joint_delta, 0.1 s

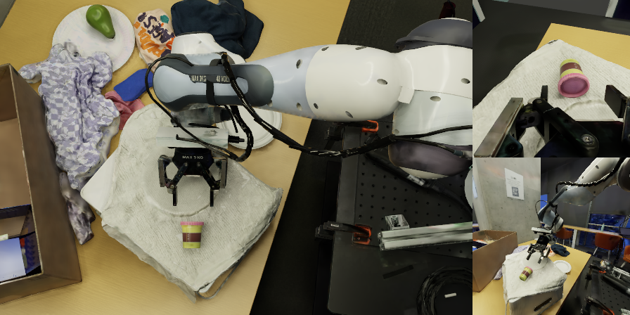R joints 14 52 -23 -85 73 95 41, 648 168 215, -14 83 -55, 99 17 0, 73. Camera 513 372 1274, 6 -29 -96, -98 -19 0

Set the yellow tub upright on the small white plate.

R501499500498501502498501
